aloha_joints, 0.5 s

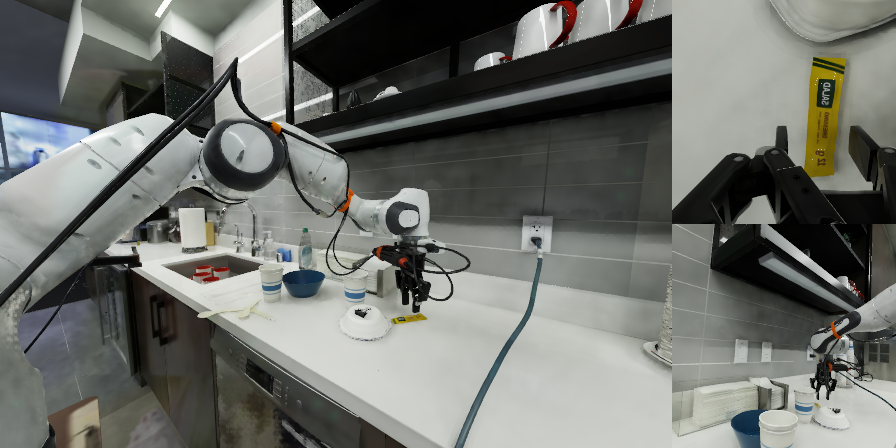R joints -6 46 -12 -70 9 117 14, 732 -180 54, 1 -1 -100, 51 86 -1, 48. Camera 111 -438 359, 74 67 -9, 67 -74 0
[-0.100, 0.804, -0.209, -1.230, 0.153, 2.034, 0.241, 0.55]

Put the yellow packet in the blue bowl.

[-0.107, 0.840, -0.198, -1.175, 0.173, 2.003, 0.266, 0.55]
